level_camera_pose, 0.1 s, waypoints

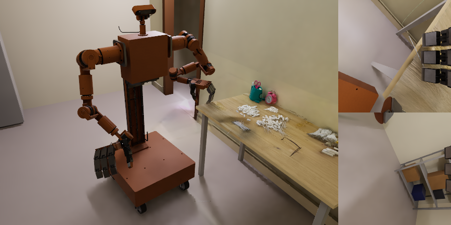R -259 970 1148, 46 80 -39, 71 -6 70, 114, tips -129 -30 147, -226 -162 111, -205 -196 107, -176 -221 95. L 258 949 1981, -21 98 -6, 90 22 39, 69, tips -134 54 133, -163 133 126, -139 161 124, -111 184 113. Base. Camera 987, 0 47 88, 100 0 0
R435743537546580461571494570114t500500500i500500500m500500500r500500500 L565737745479598494590522539069t500500500i500500500m500500500r500500500 B500500500

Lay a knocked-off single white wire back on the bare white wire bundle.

R435742537547580461570493571114i501500501m501501501 L567735746486599493594516531068t500499500r499500499
